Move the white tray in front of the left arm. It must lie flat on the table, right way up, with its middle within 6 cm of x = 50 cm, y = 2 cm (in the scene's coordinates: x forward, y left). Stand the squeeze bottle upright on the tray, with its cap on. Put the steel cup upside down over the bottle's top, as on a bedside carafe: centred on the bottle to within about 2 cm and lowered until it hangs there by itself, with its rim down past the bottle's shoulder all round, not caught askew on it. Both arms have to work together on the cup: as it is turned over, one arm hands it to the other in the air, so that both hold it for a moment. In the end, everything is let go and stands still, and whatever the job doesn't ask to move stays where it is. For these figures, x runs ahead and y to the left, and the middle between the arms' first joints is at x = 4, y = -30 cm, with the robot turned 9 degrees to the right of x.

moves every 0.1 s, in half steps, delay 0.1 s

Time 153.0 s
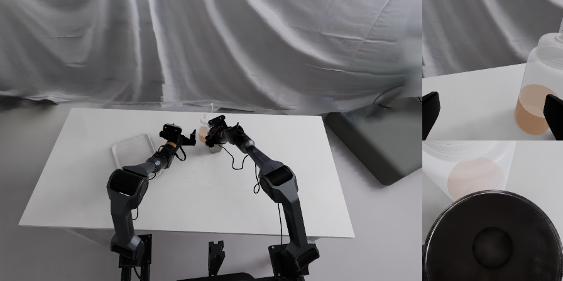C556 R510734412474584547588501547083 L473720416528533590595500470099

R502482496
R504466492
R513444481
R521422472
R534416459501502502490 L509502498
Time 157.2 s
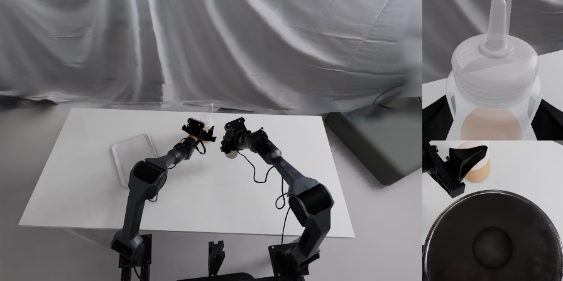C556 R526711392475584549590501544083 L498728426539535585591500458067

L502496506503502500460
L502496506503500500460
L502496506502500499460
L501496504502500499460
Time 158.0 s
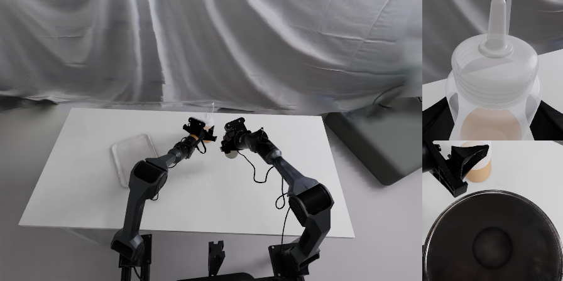C556 R526711392475584549590501544083 L499728427539538584591500457063

L498422501506498498490
L499426506511498494490
L501434507513500494490
L501442507512498493490
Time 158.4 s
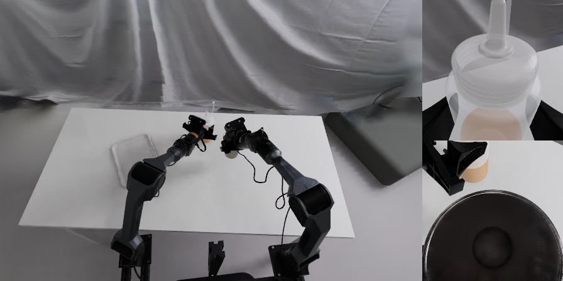C556 R526711392475584549590501544083 L499725426539541583590501457063

L501444507512500493490
L501444507513500494490
L501450507511500494490
L499462506509498495490
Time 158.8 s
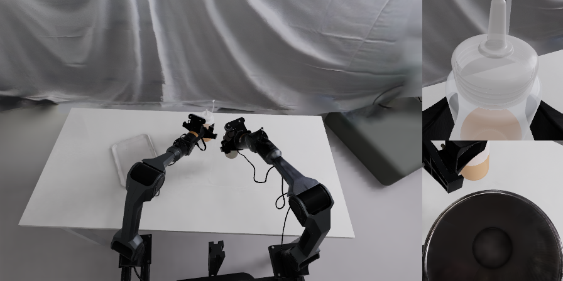C556 R526711392475584549590501544083 L499721427539538584590500457063

L498480504506498498490
L497494503
hold
hold
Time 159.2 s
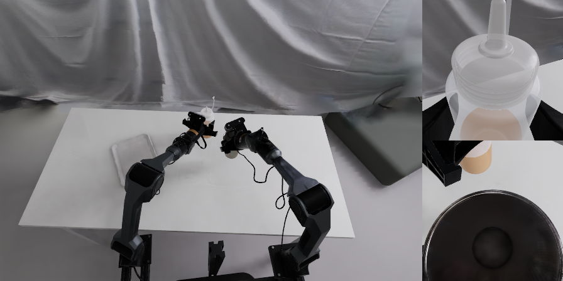C556 R526711392475584549590501544083 L499718427540535585591501458063

hold
hold
hold
hold
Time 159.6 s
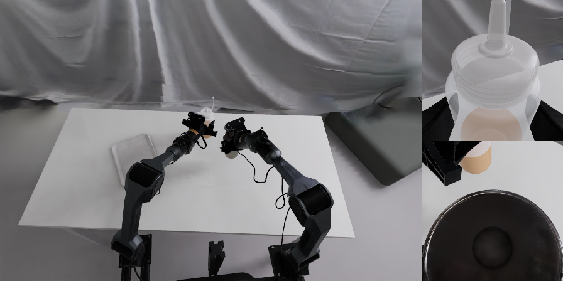C556 R526711392475584549590501544083 L499718427539535585591501458063

R491496502502506506490 L486502501
R482494507506510513490 L473500502500496500490
R468488511508518525490 L448500499499490498490
R457482514511522535490 L431500497498488501490
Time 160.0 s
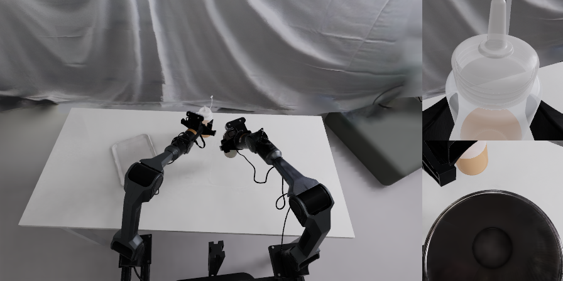C556 R525711393474581552592505539083 L495717428537535586592500460063

R448478512512524540490 L418500492498486501490
R446476510510522541490 L411500493498486501490
R458480506507516531490 L436500491500490500490
R461478503507514531490 L437502490500490500490
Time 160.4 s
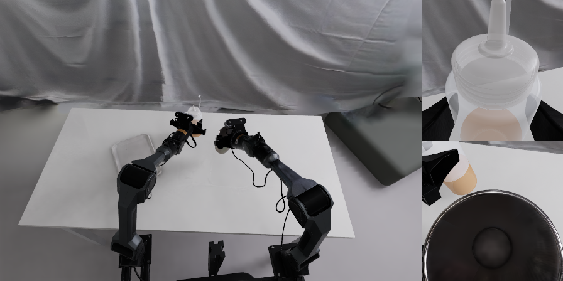C556 R518708395466572561594523526083 L481716428530535589595500468063

R458476503508516535490 L433502485500488500490
R466480502506512529490 L447504486498492501490
R464478501505512532490 L440504484498490501490
R460474499507512533490 L432504481498488501490
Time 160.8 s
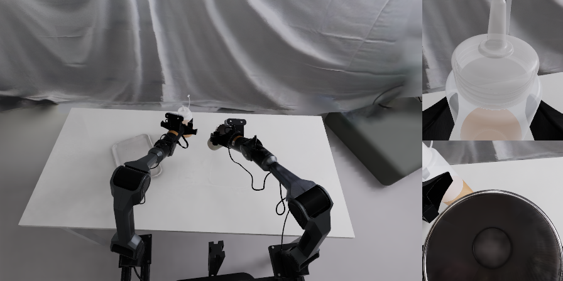C556 R514705396460564566591538519083 L472715426524534591597500474063

R465478498506510529490 L446504482498490501490
R463474496504508533490 L439506480498490501490
R462470495505508535490 L433506475498488501490
R468476495503506529490 L445506478498490501490
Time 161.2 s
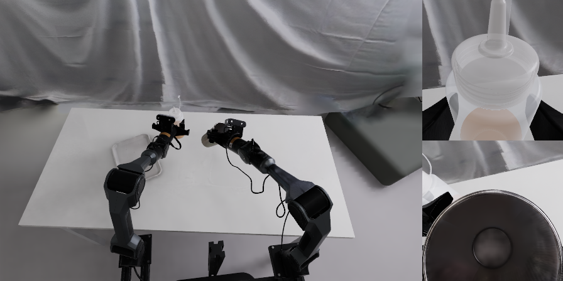C556 R509702396454555570584553513083 L461715423518534592598501481063

R465472492502508534490 L441508476498490501490
R464470491504506536490 L435508471498488501490
R470474491504506530490 L448508475497490500490
R468470490502506534490 L445508470498490501490
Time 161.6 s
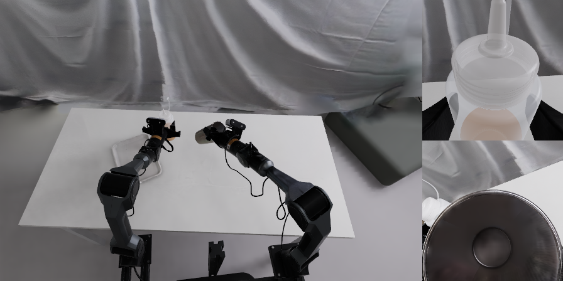C556 R504699396449545573573568509083 L450715420511534593599501488063

R466468487500506538490 L440508464500488500490
R471472487503504532490 L449510469500490500490
R470470486501502536490 L446510466497490500490
R469466484500502538490 L441512460497488500490
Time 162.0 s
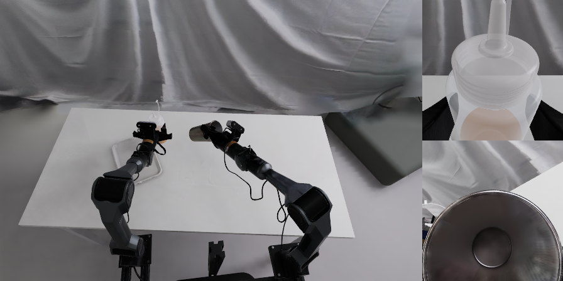C556 R501695395445535576559580506083 L441714416505534594600501495063

R473472486500502531490 L454512466497490500490
R472468482501500533490 L451514463497490500490
R471466477500500538490 L446514456497488500490
R476470481500500534490 L457512463497490500490
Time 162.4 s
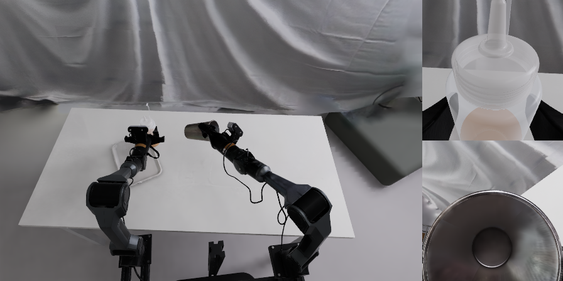C556 R497691393441525577542591503083 L431715410497534594600500503063

R475468479500498534490 L454514457497488500490
R474464478499496540490 L449516451497488500490
R478468479498496533490 L459516459497490500490
R478468477500494531490 L460528461497490500490
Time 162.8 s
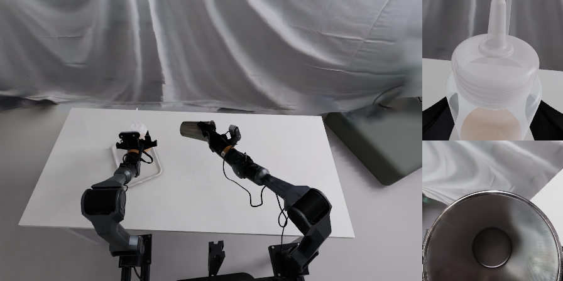C556 R495688391438516577525597501083 L424715404491534594600500509063

R480470475499494530490 L470538463497492500490
R480472475499494530490 L470542463497492500490
R482478481501496520490 L481532474
R484482484503496513490 L492536484
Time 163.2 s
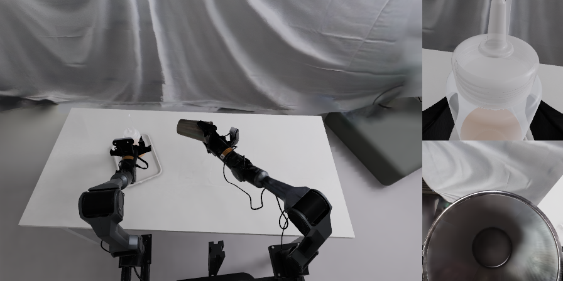C556 R493684388436507576509600499083 L418718399486533593599500515063

R487486487502496509490 L500542487
R491488489502496509490 L501548489
R491490489501496507490 L501550489493500498490
R491490489501496507490 L501548489493500498490
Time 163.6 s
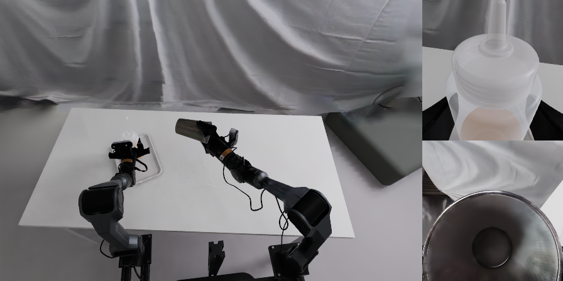C556 R492682387435504576504600498083 L416720397484531594599500516063

R490490490502496506490 L504544489493502498490
R488490489504496505490 L504544489493502498490
R488490489504496505490 L504544489493502498490
R488492489 L504540489493502498490
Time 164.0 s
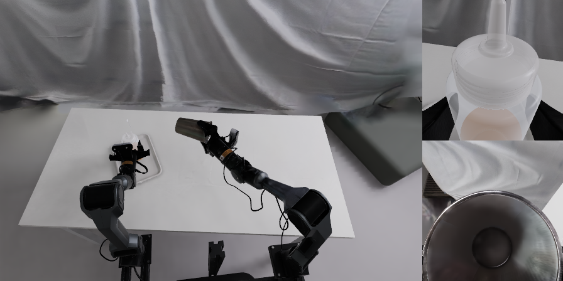C556 R492681387435501576500600498083 L416723397484531594599500517063

R490494490 L505534491493502498490
R490496490 L506530492493502498490
R491496492 L506528492493502498490
R491496492 L506528492493502498490
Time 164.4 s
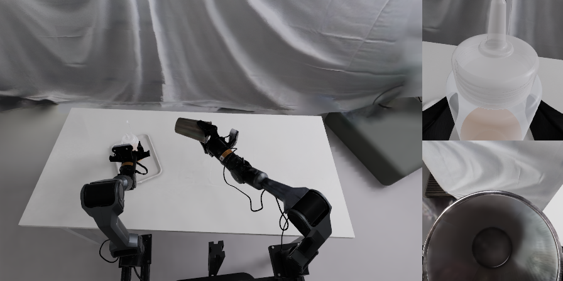C556 R492681386435501576499600498083 L415724397483531594598500517063

R492496494 L506528492493502498490
R495498497 L506524492493502498490
L506514495
L505508496
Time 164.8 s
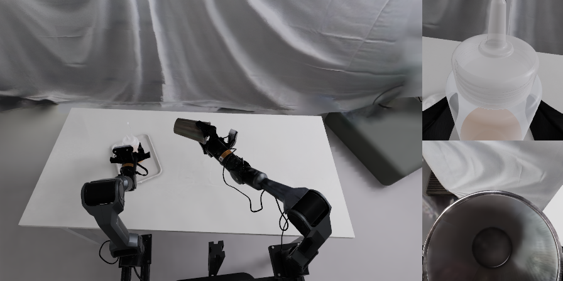C556 R491681386434500575499600499083 L416727396484533593599500517063

L503508497
L502508499
L502508499
L502506499
L502506499
L500506497
L499506498
L499506498
L500506497
L502506499
L502504499
L499504498
L499504498
L499504498
L502504499
L502504499
hold
L499504498500500500524
L499504498500500500524
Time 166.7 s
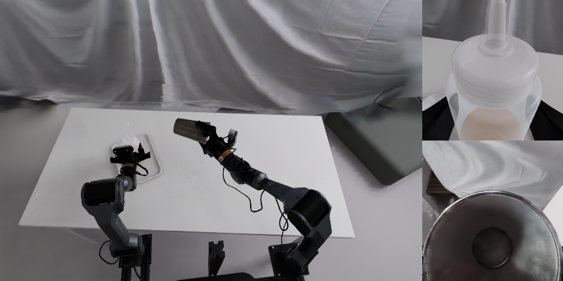C556 R491681386434500575499600499083 L416727396484533593599500517065

L500502500500500500520
hold
L498494501
L498494501
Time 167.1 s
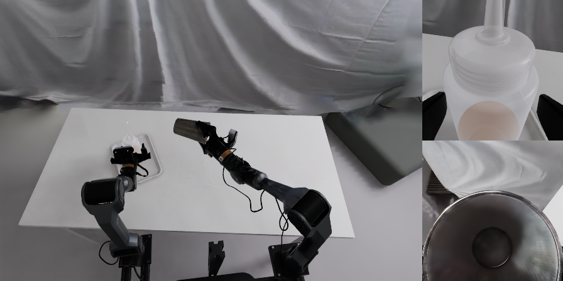C556 R491681386434500575499600499083 L416728395485534593599499517086

L498494501
L501482486501500502514
L504472471501500502514
L512460449502500499507
L516452435
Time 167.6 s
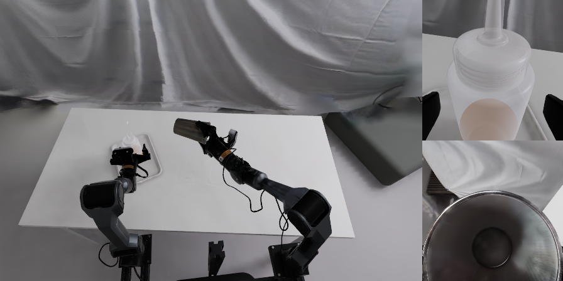C556 R491681386434500575499600499083 L417725391485534593599499517099

L517450426502500496500
L512464449
L528466474508502481500
L545462494513502466500
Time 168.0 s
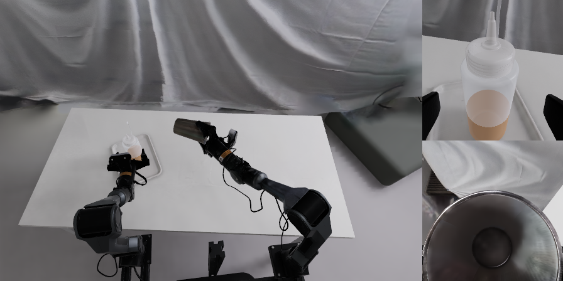C556 R491681386434500575499600499083 L419719382486533593599497516099

L558454501516504456500
L562452503517504452500
L562452503516506450500
L561448505515506449500
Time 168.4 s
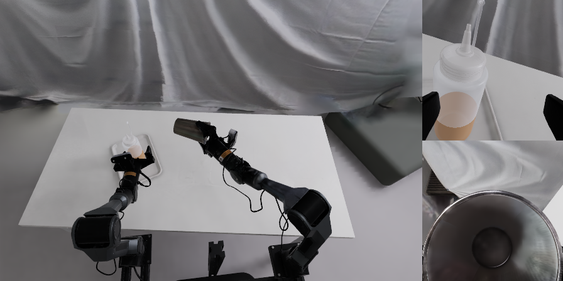C556 R491681386434500575499600499083 L429713382496528596595472513099

L561444505514506447500
L562442503514508447500
L562442500514508447500
L561442499512508449500
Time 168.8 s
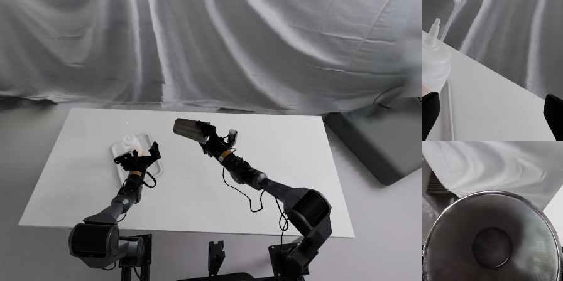C556 R491681386434500575499600499083 L438708382504523597585448508099

L560440497511510450500
L557440494509510448500
L558440491508510447500
L560442487507512448500
